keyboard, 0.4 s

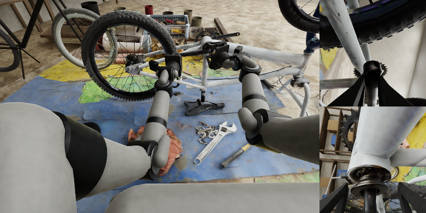R 227 350 708, -40 6 92, 12 99 -1, 65. L 77 363 681, 28 -3 96, -12 -99 0, 16. Base. Camera 786, -1 72 70, 100 1 0

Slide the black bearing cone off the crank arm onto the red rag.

R> r4 w1 e1 l1 x26 L> x7
